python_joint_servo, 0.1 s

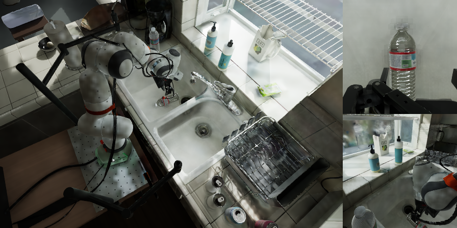R joints 54 17 -30 -131 22 136 14, 429 221 -98, -21 5 -98, 12 99 2, 88. Camera 86 -480 1013, 23 41 -88, 87 -50 0
arm.servo_j([0.949, 0.292, -0.517, -2.295, 0.392, 2.375, 0.239])
arm.gripper.move(0.088)

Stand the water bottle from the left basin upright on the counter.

arm.servo_j([0.946, 0.315, -0.514, -2.329, 0.391, 2.443, 0.195])
